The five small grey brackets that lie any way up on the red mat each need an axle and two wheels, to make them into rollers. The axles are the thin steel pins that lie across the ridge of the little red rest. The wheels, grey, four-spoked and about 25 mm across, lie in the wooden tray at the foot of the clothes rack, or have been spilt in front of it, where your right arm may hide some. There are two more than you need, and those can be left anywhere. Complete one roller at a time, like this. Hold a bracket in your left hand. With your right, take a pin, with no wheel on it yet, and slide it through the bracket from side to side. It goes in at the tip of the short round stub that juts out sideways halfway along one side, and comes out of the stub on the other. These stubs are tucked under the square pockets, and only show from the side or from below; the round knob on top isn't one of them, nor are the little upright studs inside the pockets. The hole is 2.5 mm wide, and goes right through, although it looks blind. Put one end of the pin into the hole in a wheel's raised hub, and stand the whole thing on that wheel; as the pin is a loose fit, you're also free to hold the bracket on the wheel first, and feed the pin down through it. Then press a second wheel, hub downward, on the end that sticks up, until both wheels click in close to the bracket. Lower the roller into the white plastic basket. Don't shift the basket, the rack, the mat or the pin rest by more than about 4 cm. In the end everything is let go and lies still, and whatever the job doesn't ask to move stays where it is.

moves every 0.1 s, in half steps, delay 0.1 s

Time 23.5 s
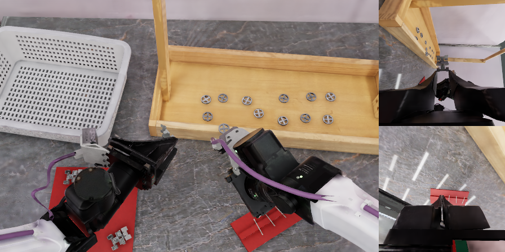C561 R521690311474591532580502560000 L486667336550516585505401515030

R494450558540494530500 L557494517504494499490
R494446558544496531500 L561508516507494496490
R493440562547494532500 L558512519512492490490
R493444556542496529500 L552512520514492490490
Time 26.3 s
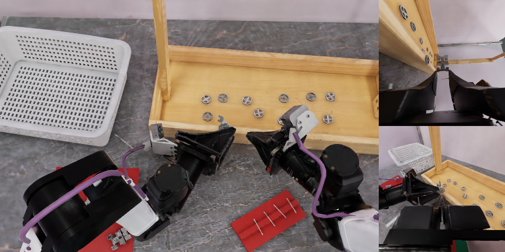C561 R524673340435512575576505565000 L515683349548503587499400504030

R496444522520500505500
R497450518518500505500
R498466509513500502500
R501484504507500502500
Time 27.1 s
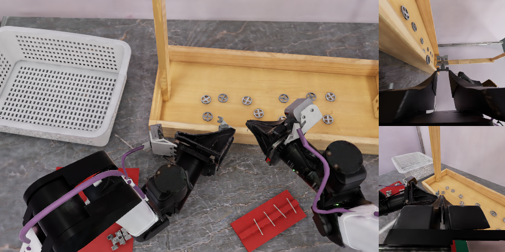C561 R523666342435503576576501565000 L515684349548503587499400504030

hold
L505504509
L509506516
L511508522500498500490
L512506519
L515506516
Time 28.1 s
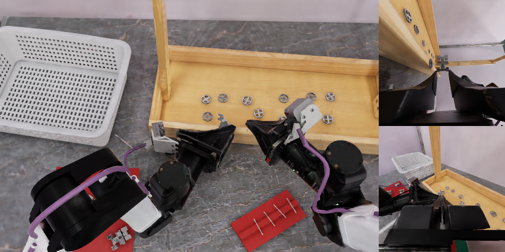C561 R523666342435503576576500565000 L515686352547504588500400504030

L510508507
L510502505
L510492507
L510492507
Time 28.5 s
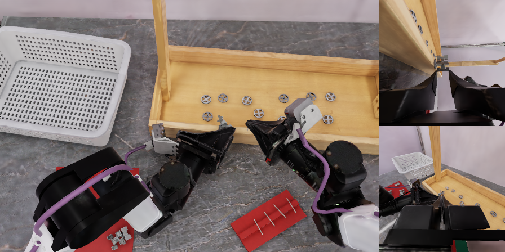C561 R523666342435503576576501565000 L515689352547505588501400505031

L510492507
L510494505
L509494504
L504498501
L502498501
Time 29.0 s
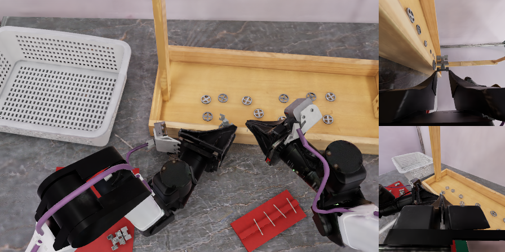C561 R523666342435503576576501565000 L516688353547504588500400505031

L502498499
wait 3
R486500515
R471498529
R473500529
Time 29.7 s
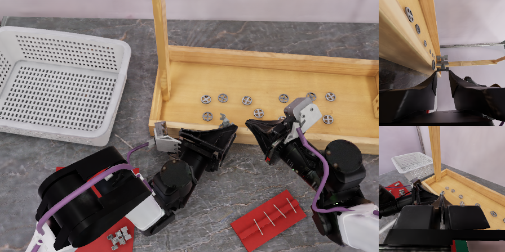C561 R522666344434503575575501566000 L516688353548503588500400504031

R468500526
R474502524
R474500526
R478504523
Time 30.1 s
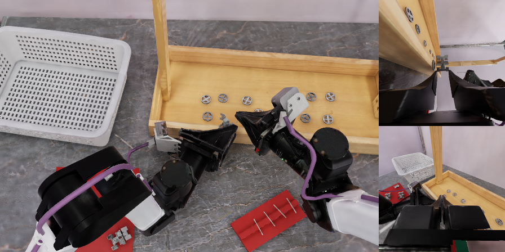C561 R517666348433503574574501567000 L516688353548503588499400504031

R482506518
R486508515
R489504512
R490504509
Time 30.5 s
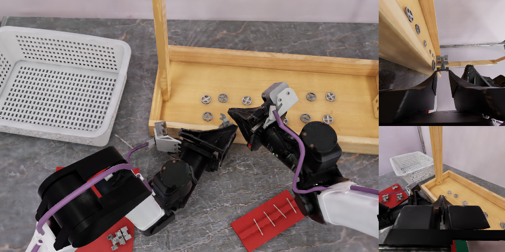C561 R514668350433505574574502567000 L516688353548503588499400504031

R492502507504506501500
R492502507506504500500
R491496505507504502500
R495490506507504502500
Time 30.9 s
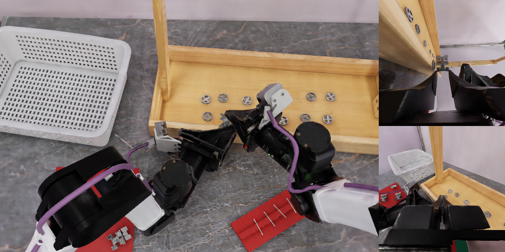C561 R513671351433507574574502567000 L516688353548503588499400504031

R497484505509504502500
R497482503509504502500
R497484503509504502500
R497484503507504502500
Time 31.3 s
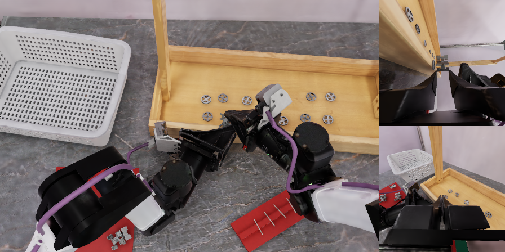C561 R513671351434507574575502566000 L516688353548503588499400504031

R499488502506502500500
R501492502
R502496501
hold
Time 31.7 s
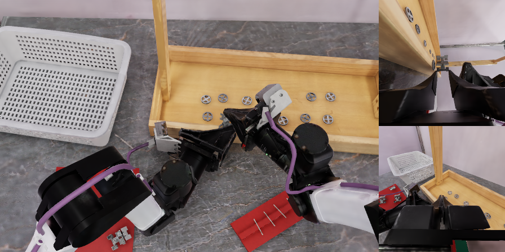C561 R512670352434504575575501566000 L516688353548503588499400504031

hold
hold
hold
R501506502
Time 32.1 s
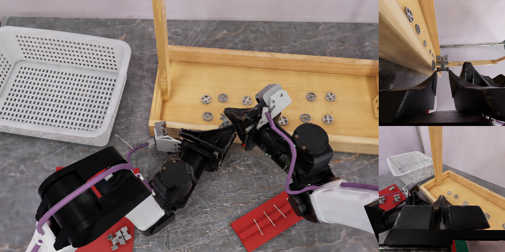C561 R513670352434504575576500566000 L516688353548503588499400504031

R499510504498500499500
R500516506496502499500
R500518506
R502516506
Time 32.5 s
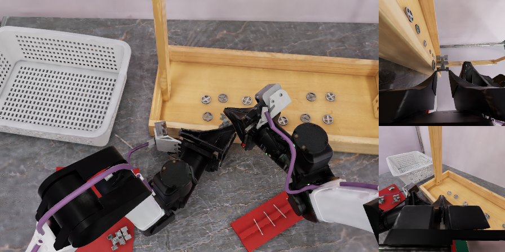C561 R512670352435504576576500565000 L516688353548503588499400504031

R501512504
R501506502
R501504502
R501506502
R501504502
R501504502
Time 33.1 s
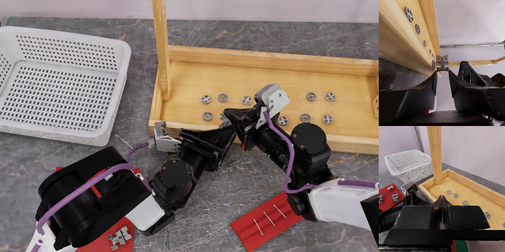C561 R513672352435505576576501565000 L516688353548503588499400504031

hold
hold
hold
R498502501
R498500499
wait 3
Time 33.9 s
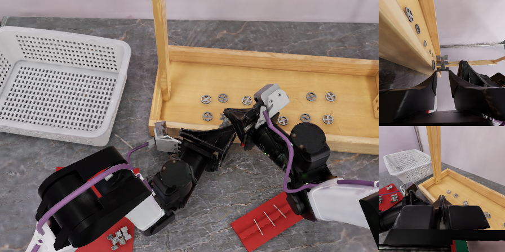C561 R512672353435506576576501565000 L516688353548503588499400504031

hold
hold
hold
hold
hold
hold
hold
hold
hold
hold
hold
hold
R501500498
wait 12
R501504498
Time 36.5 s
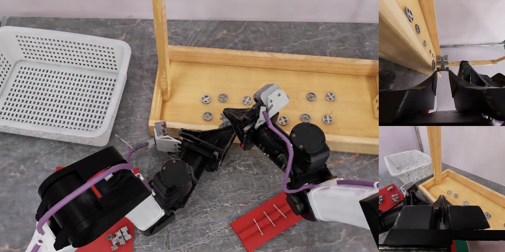C561 R512672353435505576576501565000 L516688353548503588499400504031

R501504498
hold
hold
hold
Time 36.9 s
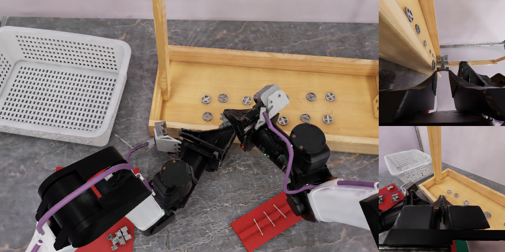C561 R512672352435506576576501565000 L516688353548503588499400504031

hold
R501500502
hold
hold
hold
hold
hold
hold
hold
R499500502
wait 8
R499500504
hold
hold
hold
R501504502
R500506500
R500506500
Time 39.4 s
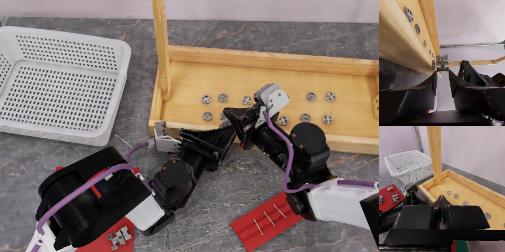C561 R512671353435505576576501565000 L516688353548503588499400504031

R500506500
R500506500
R500504500
hold
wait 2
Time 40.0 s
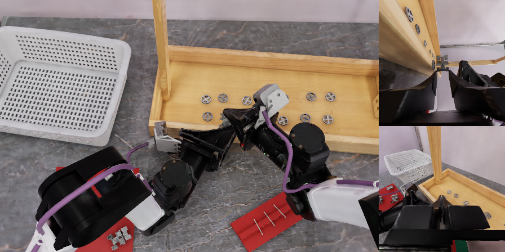C561 R512672353435506576576501565000 L516688353548504588500400504031

hold
R499500498
hold
hold
hold
hold
hold
hold
R501500498
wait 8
R503500497
R503500497
R503500497
R503500497
hold
hold
hold
R501494502
R500494500
R500496500
hold
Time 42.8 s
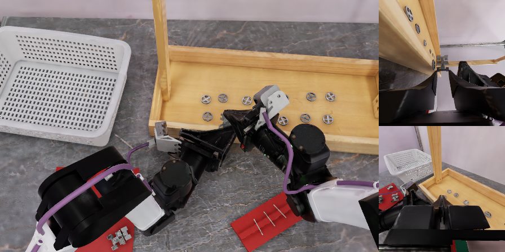C561 R512672352435506576576501565000 L517688353548503588499400504031

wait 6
R500504500
R500506500498498499500
R502510499
R502510499
R498510499
R498508499
R498508499
R498510499
R498508499
R497508497
R498508499
R498508499
R498508499
R498508499
R498508499
R498506499
R498506499
R498506499
R498506499
R498506499
R498504499
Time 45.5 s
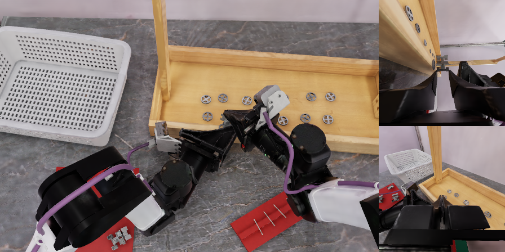C561 R513672352435506576576501565000 L517688353548504588500400504031

hold
L500496500
L500496500
L500496500
L500496500
L500496500
L500496500
R500494500501502502500 L500496500
R501484502502502501500 L500496500
R501484502 L500496500
R501484502 L501496502
R501484502 L499496502
R501484502 L500496500
R502488501 L500496500
R502492501 L500496500
R502492501 L500496500
R502492501
R502492501 L500496500
R502492501
R502492501
R502492501
R502492501
R502492501
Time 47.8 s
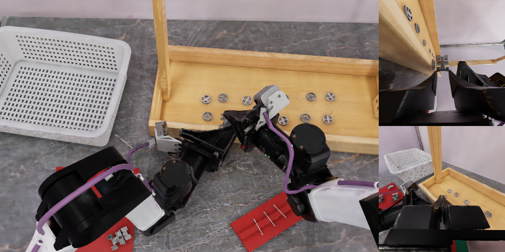C561 R513673352435507576576501565000 L517687352548503588499400504031

R502492501 L500508500
R502492501 L500510500
R502492501 L501510502
R502492499 L501510502
R502492499 L500510500
R502492499 L501508502
R500492500 L501508502
R500492500 L501508502
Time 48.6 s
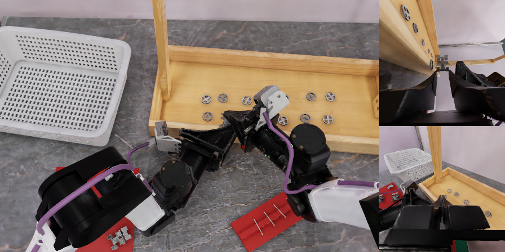C561 R513673352435507576576501565000 L517687352548502588498400503031

R500490500 L499506502
R500492500 L499504502
R500492500
R498496501
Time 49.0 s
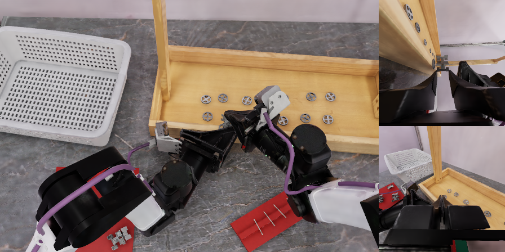C561 R513672352435506576576501565000 L517688352548504587500400505031

L499496502
L499494502
L499494502
L498494501
L498494501
L500494500
L500494500
L500496500
R501506502 L500496500
R501508504498500499500 L500496500
R501508504 L500496500
R501508504 L500496500
R501508504 L502496499
R501508504
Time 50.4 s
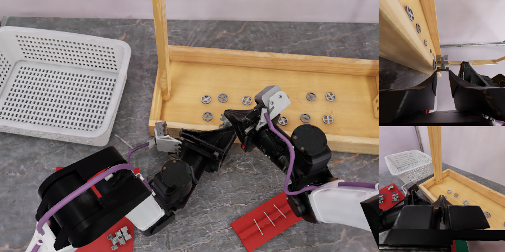C561 R513672352435505576576501565000 L517688353548504588500400505031

R501508504
R501508504
R501508504
R501508504
R501506504
